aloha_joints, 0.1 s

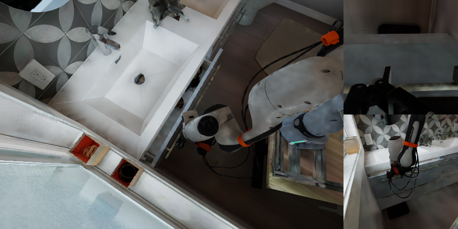R joints 19 30 -5 -131 -25 171 58, 543 152 -132, 20 -6 -98, 31 95 1, 88. Camera 554 326 751, 7 -29 -95, -97 -23 -1
[0.331, 0.521, -0.083, -2.282, -0.438, 2.977, 1.009, 1.00]

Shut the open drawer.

[0.290, 0.589, -0.072, -2.172, -0.428, 2.945, 0.962, 1.00]
